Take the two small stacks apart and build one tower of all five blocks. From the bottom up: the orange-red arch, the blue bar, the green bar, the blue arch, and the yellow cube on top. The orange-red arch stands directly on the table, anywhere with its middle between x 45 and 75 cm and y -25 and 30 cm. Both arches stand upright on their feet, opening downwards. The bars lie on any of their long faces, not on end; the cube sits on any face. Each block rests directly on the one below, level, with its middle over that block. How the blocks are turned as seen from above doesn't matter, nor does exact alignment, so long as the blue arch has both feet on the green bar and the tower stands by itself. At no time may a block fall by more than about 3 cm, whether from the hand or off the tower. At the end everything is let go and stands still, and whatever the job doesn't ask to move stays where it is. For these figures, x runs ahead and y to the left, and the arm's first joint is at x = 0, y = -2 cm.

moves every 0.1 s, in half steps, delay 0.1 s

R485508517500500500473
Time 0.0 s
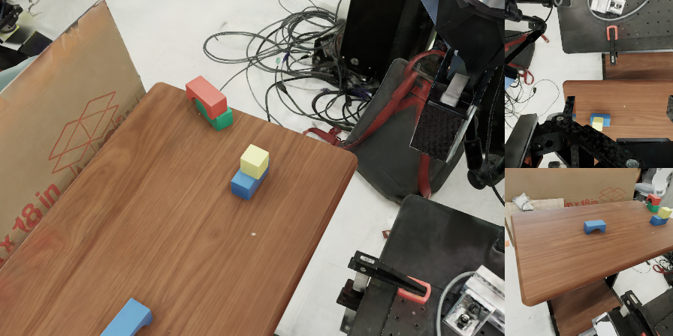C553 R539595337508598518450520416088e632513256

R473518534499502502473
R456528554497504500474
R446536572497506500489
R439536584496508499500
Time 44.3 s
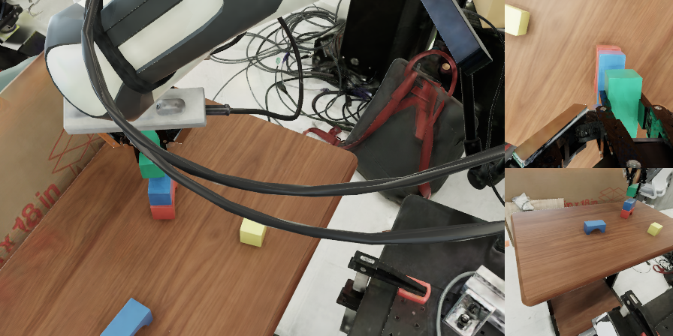C553 R466654372501600499400501493028e548527309

R514490481500510500490
R516488485500510500490
R517486487499508502490
R515486489499508502490
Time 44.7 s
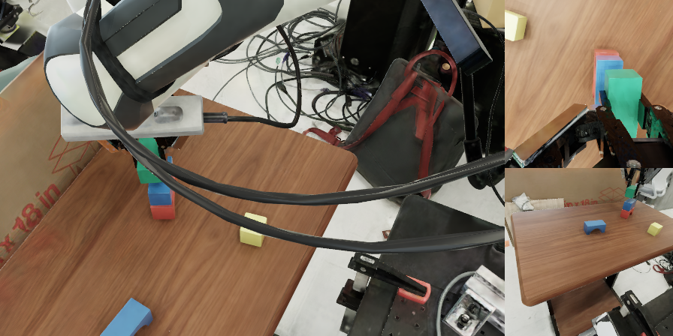C553 R466654371501600500400501494028e548527309

R517486487499508502490
R514486488500508500490
R508490489
R504494491
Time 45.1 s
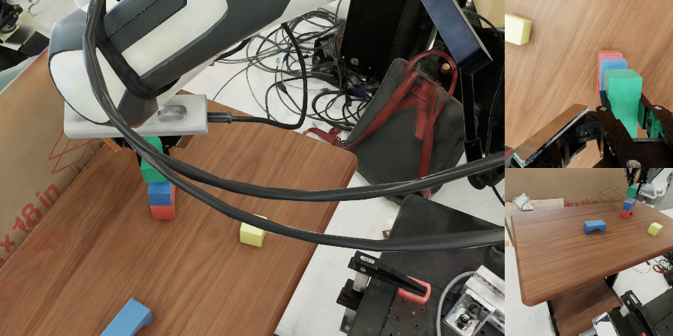C553 R468652370501600500400501497028e549525308

R501500496
hold
R498504506
R496504505
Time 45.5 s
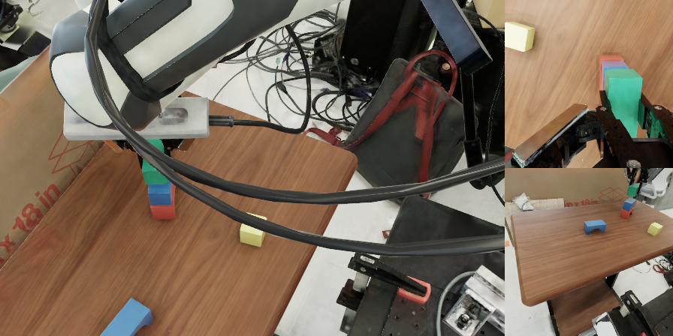C553 R469652369500600499400500498028e549524307

R496504505
R495504504
R495504504
R495504504
R495504504
R495504504
R495504504
R495502504
R495502504
hold
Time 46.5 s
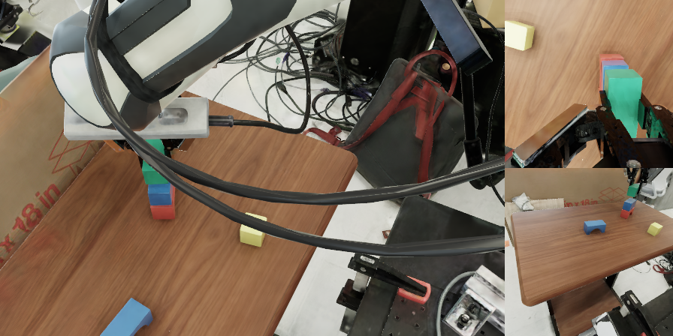C553 R468652369500600500400500498028e549525307

hold
hold
hold
hold
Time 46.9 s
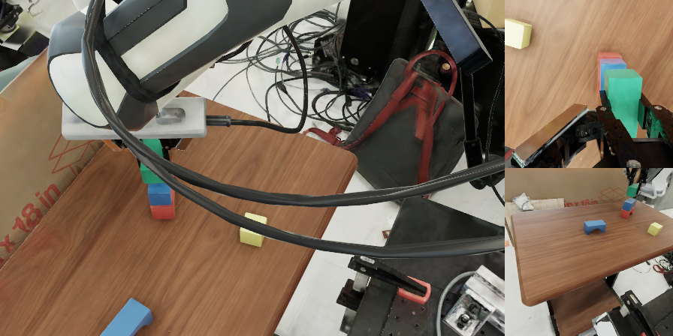C553 R468653369500600500400500498028e548525307

hold
R502498497
R502498497
R502512497500496500490
R505526496
R507532497
R504532501
R504524501
R502516501
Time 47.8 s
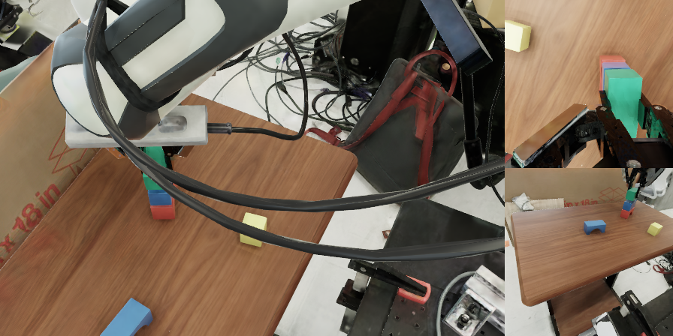C553 R468657369501600499400501498028e548527308

R502508501
hold
hold
hold
R500504500
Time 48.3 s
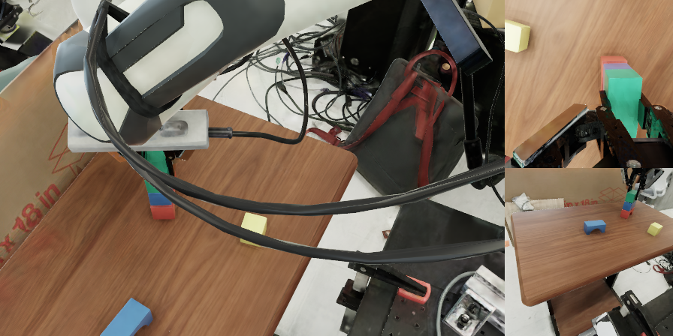C553 R468657369501600499400501498028e547527308

R501504498
R504504498
R504504498
R504502498
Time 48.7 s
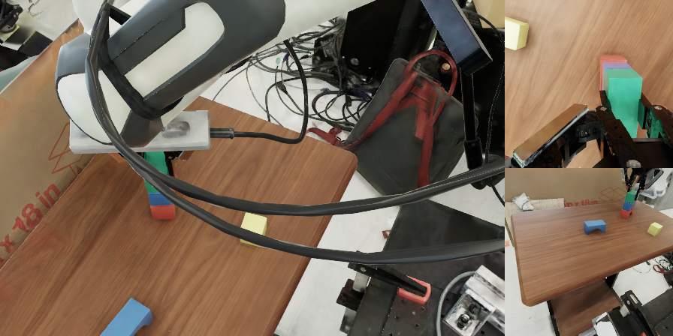C553 R468658369500600500400500496028e547527308

R502502497
R504502498497500500532
R504502498497500500532
R504502498498500499532
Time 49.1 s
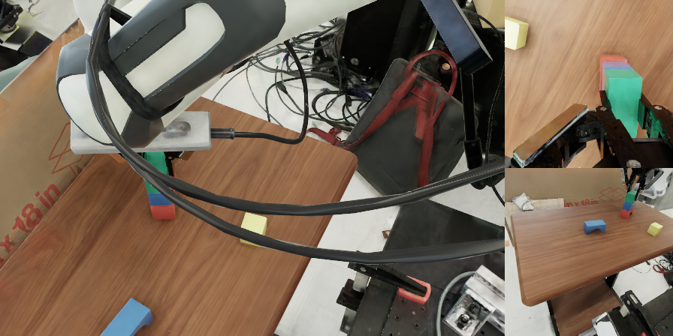C553 R468658369500600500400500496037e547527308

R501500498500500500523
R497474498500500500511
R496448499
R493438473500508500500
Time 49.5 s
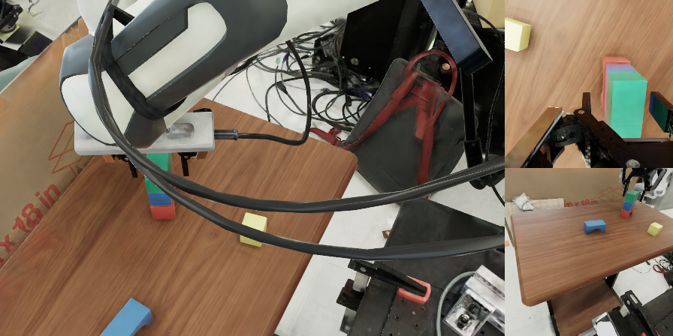C553 R469658369500600499400500496060e548526308

R491432444500516500500
R491440424500524497500
R492462405500530497500
R495480398501532496500
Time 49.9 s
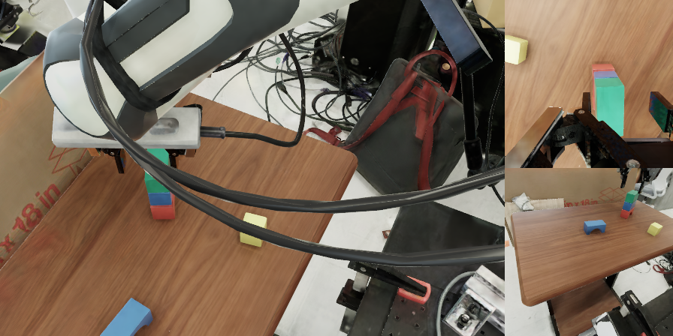C553 R465650362499600499400499504060e550523304

R499494398501534496500
R503496424502528497500
R502502430504530498500
R500504431504532498500
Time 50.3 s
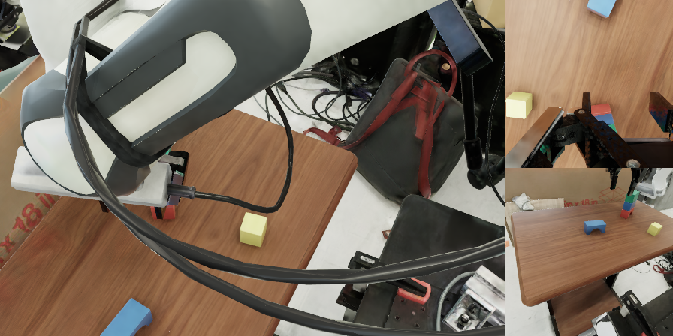C553 R464651347500600498401500517060e550521299

R497506422504536498500
R498502434504530498500
R496506433504532501500
R497506439504532501500
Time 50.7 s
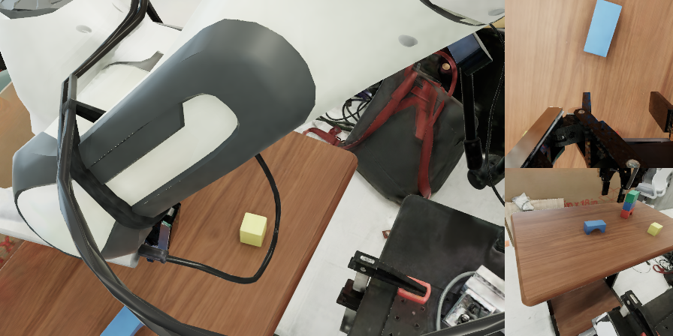C553 R462654336500600498405501531060e550520295

R499508443503532500500
R500506448503528500500
R499506457503528500500
R498506469503526500500
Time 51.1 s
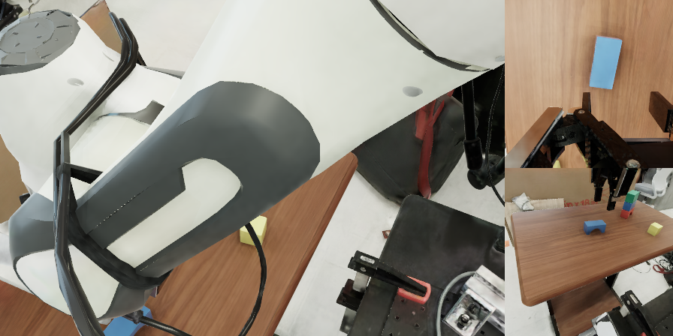C553 R462657327500600498410501543060e549520292

R499506477503524500500
R499504484503522500500
R498506489503520500500
R497508490503516500500
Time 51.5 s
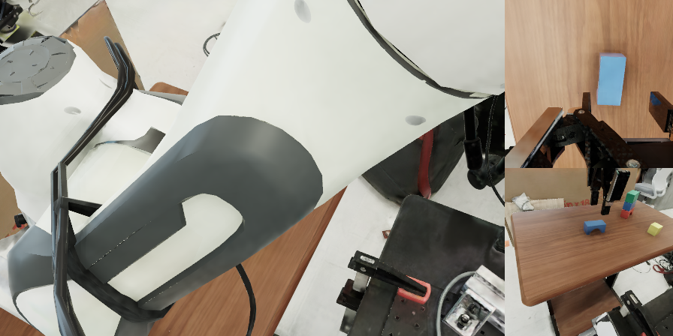C553 R462658323500600498414501550060e549520291

R496512492504512501500
R496514495504508501500
R496512499503506500500
R496510502504506498500
